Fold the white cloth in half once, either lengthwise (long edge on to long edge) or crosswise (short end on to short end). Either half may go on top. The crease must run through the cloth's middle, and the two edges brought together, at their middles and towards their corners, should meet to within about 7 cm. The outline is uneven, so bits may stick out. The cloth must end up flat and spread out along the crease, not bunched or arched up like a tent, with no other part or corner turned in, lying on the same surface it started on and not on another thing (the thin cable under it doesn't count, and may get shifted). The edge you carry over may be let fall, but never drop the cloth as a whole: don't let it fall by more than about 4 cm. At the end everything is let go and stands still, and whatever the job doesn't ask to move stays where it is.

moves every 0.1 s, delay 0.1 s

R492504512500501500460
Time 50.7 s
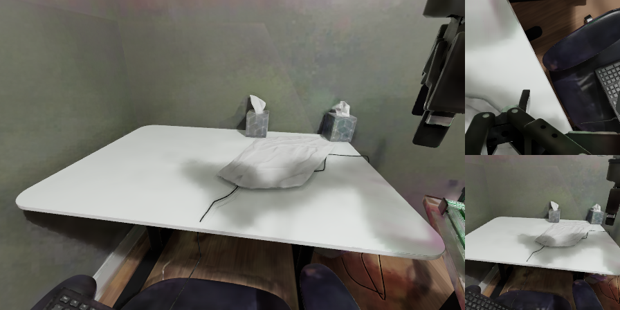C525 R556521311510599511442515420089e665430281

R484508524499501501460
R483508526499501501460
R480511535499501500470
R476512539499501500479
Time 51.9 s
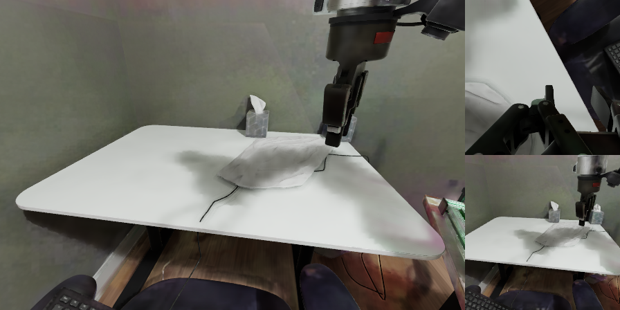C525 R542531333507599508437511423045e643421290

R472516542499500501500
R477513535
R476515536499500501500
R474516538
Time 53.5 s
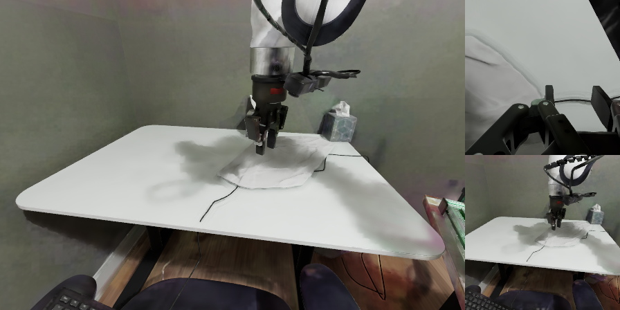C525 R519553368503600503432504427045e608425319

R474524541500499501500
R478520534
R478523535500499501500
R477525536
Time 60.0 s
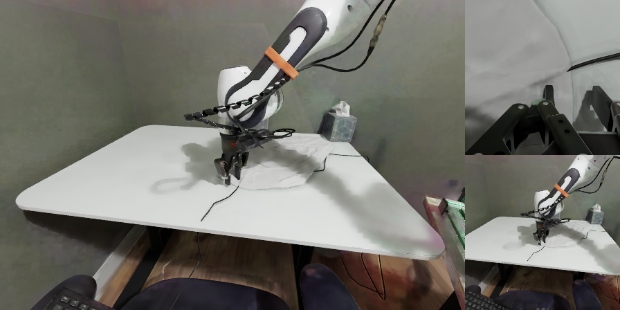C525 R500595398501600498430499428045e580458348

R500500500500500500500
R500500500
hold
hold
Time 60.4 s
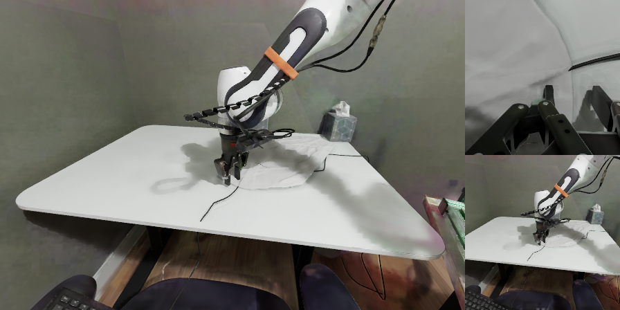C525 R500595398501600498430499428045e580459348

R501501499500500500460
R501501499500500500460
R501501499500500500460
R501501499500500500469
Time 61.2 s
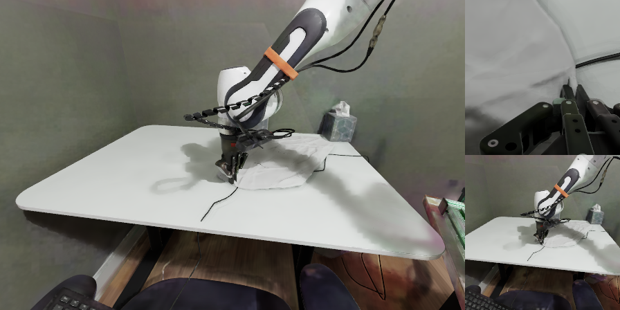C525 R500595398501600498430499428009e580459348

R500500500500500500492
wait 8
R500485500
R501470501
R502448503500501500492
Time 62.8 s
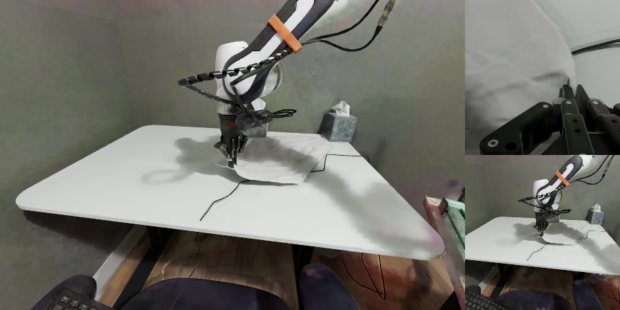C525 R500577400503600499430501429009e584451344

R522417517496499498492
R525423523495499498492
R526427527495499498492
R529432532496498499492
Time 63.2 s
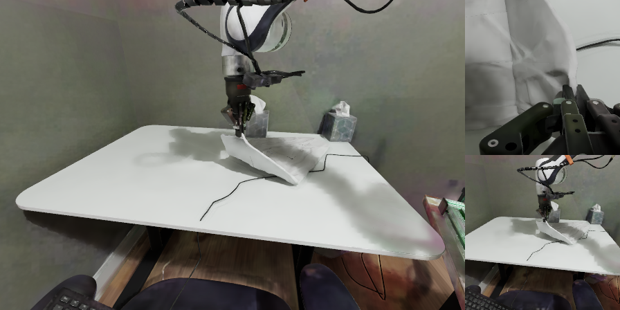C525 R506553406506600497431502428009e591442340

R530435535496498499492
R533439540497498499492
R535442543497498499492
R532453542497498500492
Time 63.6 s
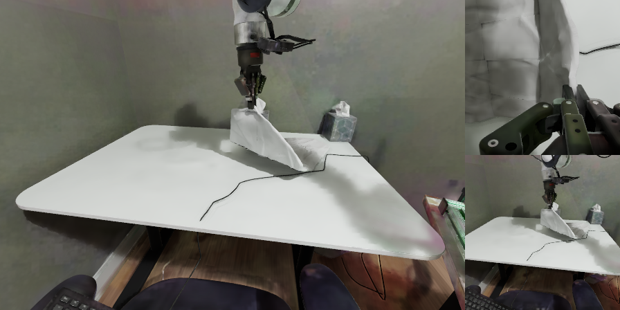C525 R516534416509599495433502425009e596439341

R528462539497498500492
R525470536497498500492
R516479527
R515484529
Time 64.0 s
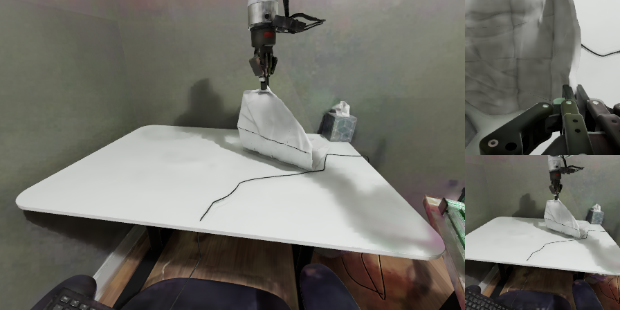C525 R527522427511599493436502423009e599439343

R516486533498499501492
R520485538499498500492
R517488534
R519489536
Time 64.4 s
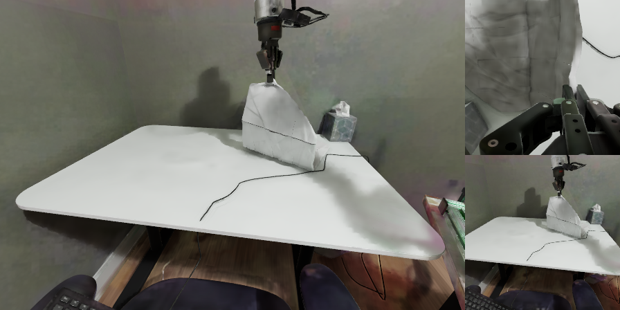C525 R532517435511599493437501422009e600440346

R521491539500499500492
R524491543501498499492
R520493537
R522495540502499498492
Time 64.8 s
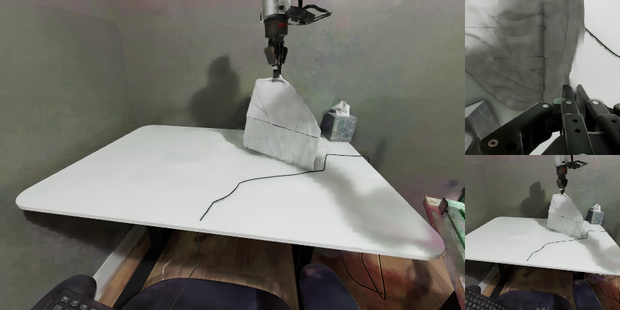C525 R539515444512599493439501421009e600443350

R524496542503498498492
R528497546504498497492
R524498540504499497492
R525501541505499497492
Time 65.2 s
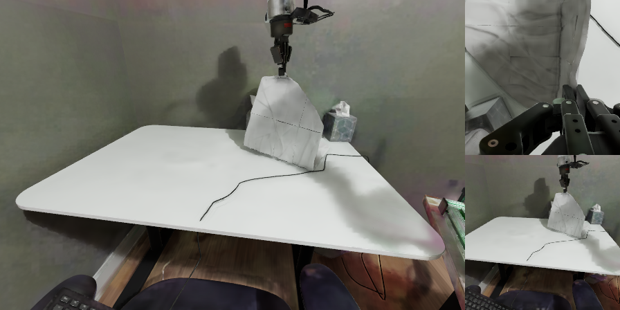C525 R546514453513599495441503419009e600447355

R526503543505498497492
R529504546506497496492
R525503540505498497492
R526507542506498497492
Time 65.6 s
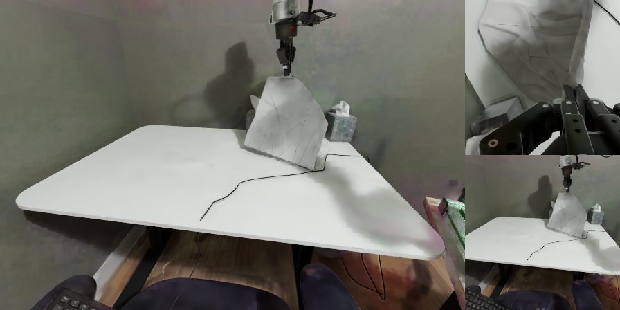C525 R553515462516599498444508418009e601451359

R527509544507498497492
R529512548508498497492
R524510542508499498492
R525513542508498498492
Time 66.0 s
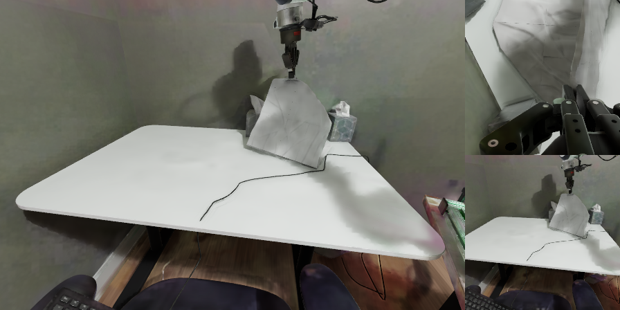C525 R560518471518598503446512417009e602455362

R526515543509498497492
R528518546509498497492
R524515539508498497492
R524519538508498498492
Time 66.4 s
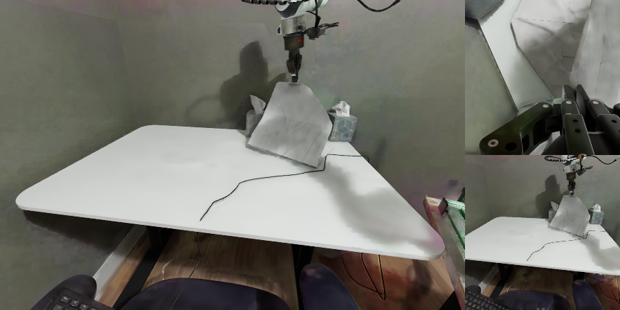C525 R566523481520598509448518416009e603458365

R524521539508498498492
R527525541509498498492
R523521535508499498492
R523524533508499498492
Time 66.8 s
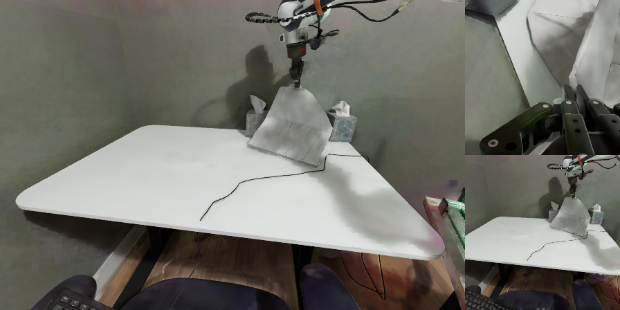C525 R572529489522596515451524416009e604461368

R523527532508498498492
R525531534508498498492
R522526528507498498492
R522529527507499498492
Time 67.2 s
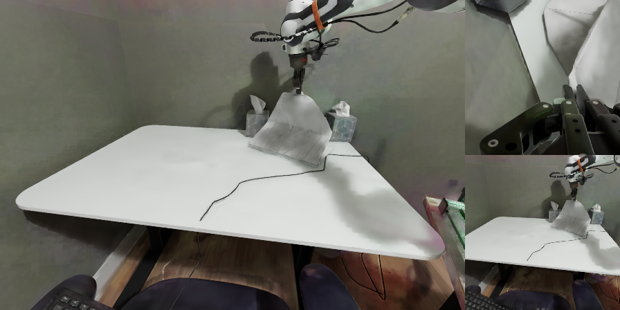C525 R577538497523595521452529417009e605465371

R521532527507499498492
R521536528508498499492
R518530524507499499492
R518533523506499500492
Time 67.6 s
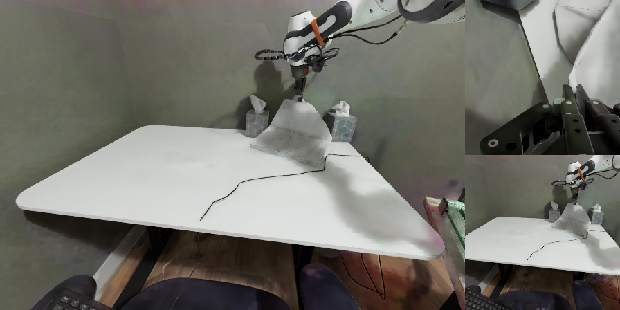C525 R582547503524594526454534418009e606469373

R518534522506499500492
R518538524507499500492
R516532521506500500492
R515536518505500500492
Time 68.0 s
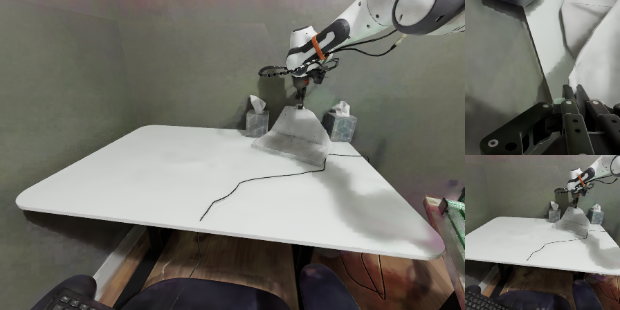C525 R586557507524592530456538419009e607474375

R513539517505500501492
R512541518505500501492
R511536517505501502492
R509533516505501502492
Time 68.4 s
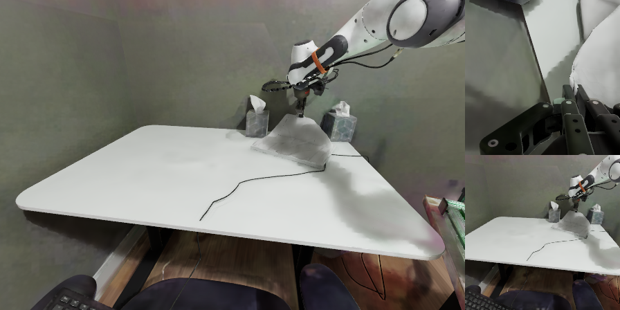C525 R588569510524592532457539419009e607480377

R507527515505502502492
R506523514504502502492
R505520514504502502492
R505517513504502502492
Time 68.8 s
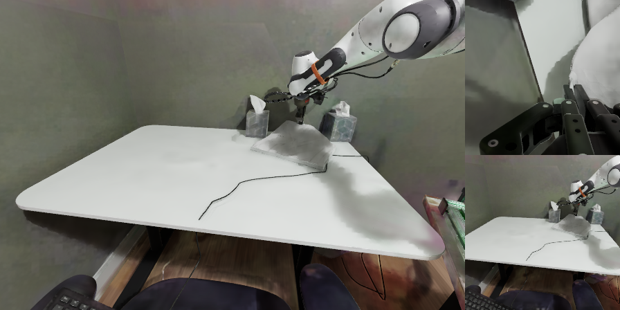C525 R590577511523592533457540419009e608485379

R505515513504503502492
R505513512504503502492
R505511512504503502492
R505511512504503502492
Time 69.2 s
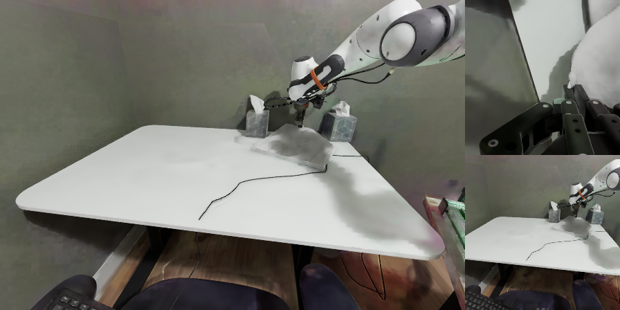C525 R590582511523592533457540419009e608489380

R506511512504503502492
R505508512504503502492
R505506511504503502492
R505503511504503502492
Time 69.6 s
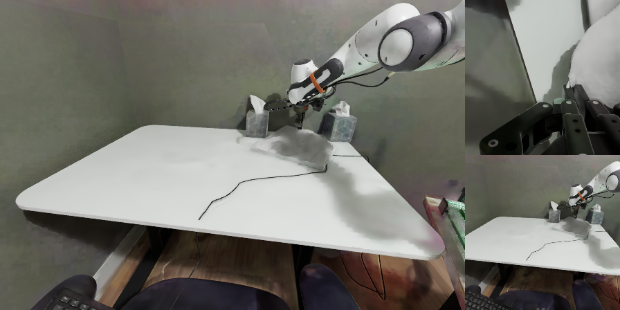C525 R590584512523592533457540419009e608491380

R505501511504503502492
R505501510504503502492
R506501510504503502492
R505501508503502502492
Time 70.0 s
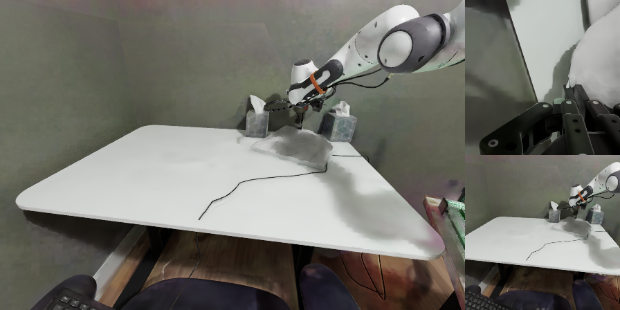C525 R590584513522591534457541420009e608492380

R503502506
R500501503
hold
R498500500
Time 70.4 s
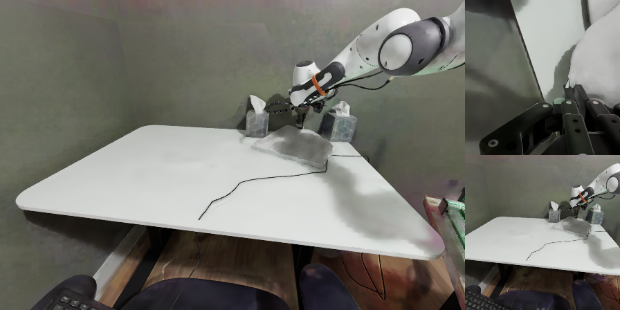C525 R592585515522591536455542421009e610493381

R498499499
R499500498
hold
hold
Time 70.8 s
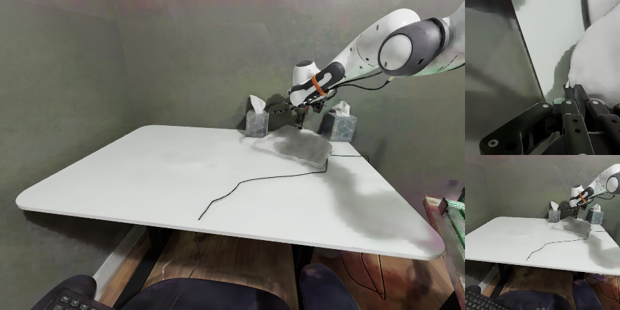C525 R591585515521591536455542421009e610494381

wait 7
R499496498500500500540
R499492497500500500540
R497484493500500500540
R496476490500500499540
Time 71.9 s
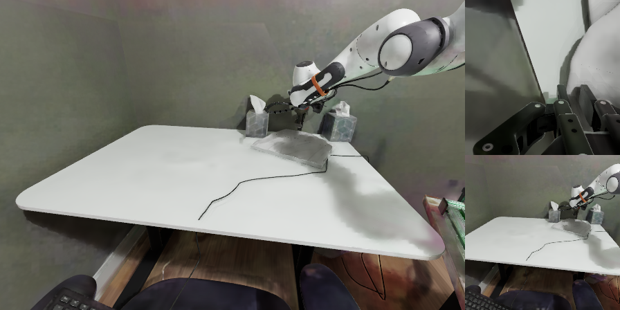C525 R591585515521591536455542421025e610493381

R493466484499500499540
R490458479499501499540
R487449473499501499540
R486444468499501499531
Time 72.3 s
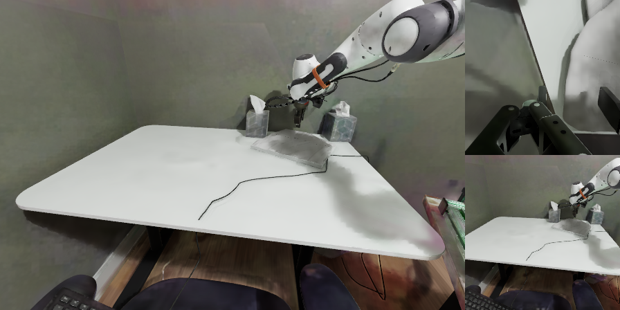C525 R588577513521590537455543421063e609485379

R484440463498501499521
R484438459498501499512
R483439456497501498500
R483441454497502498500
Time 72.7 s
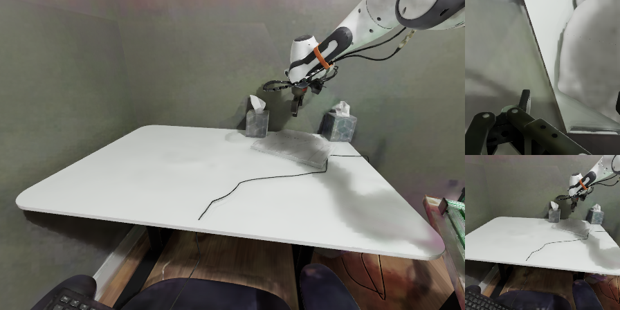C525 R581560507519590539455543422089e607470373

R491458463497502498500
R499476473497502498500
R507491482497502498500
R511500489498502498500
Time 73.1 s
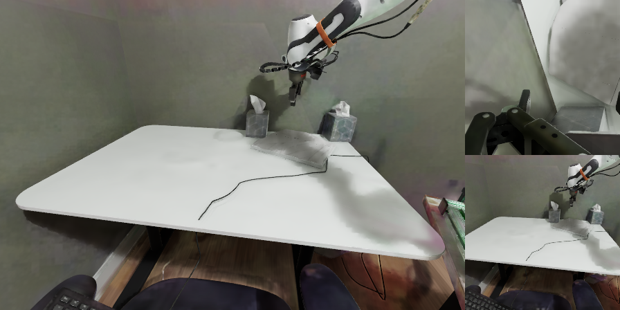C525 R575547499519591538456542421089e605458367

R510501493498502498500
R508499495
R506496497
R503495498
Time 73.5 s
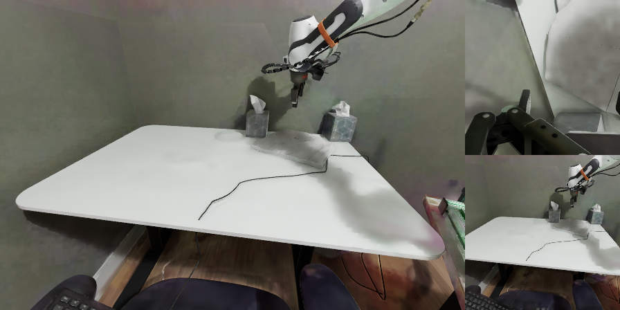C525 R577549497520591536455541421089e606457366

R501495498
R499497498
R499500499
hold
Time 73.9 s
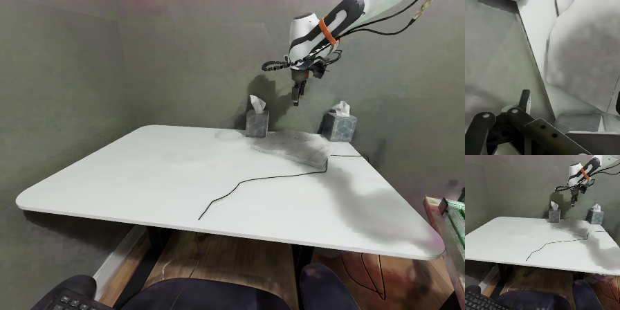C525 R578547497521591536455541421089e606456366

R499502500
hold
hold
hold
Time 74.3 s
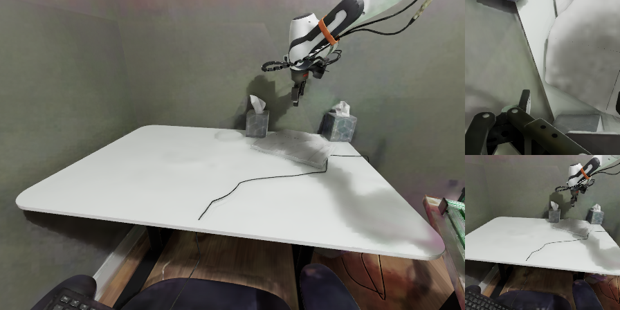C525 R578547496521591535455541421089e606456365

hold
hold
hold
hold
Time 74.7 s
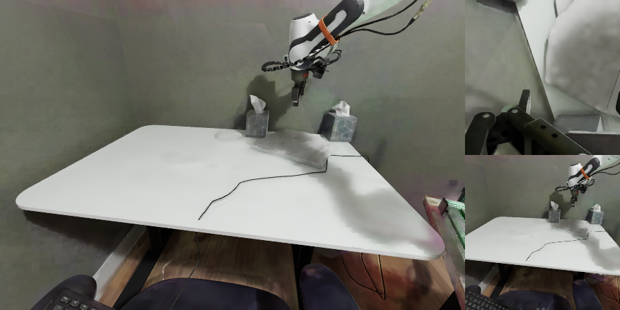C525 R578547496521591535455541421089e606456365

hold
hold
hold
hold
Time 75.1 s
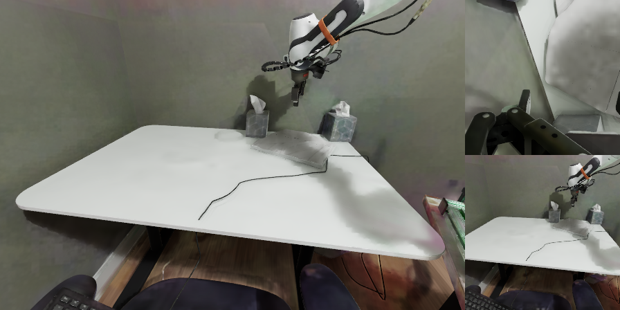C525 R578547496522591535455541421089e606456365

hold
hold
hold
